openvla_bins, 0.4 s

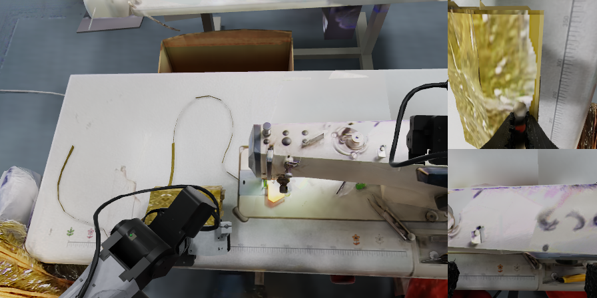R 334 -13 583, 11 -3 99, 99 3 -11, 94. L -80 160 765, 7 4 100, 1 100 -5, 9. Camera 864, -9 -42 -90

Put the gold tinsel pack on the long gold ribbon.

128 128 128 128 128 128 255 128 128 128 128 128 127 0
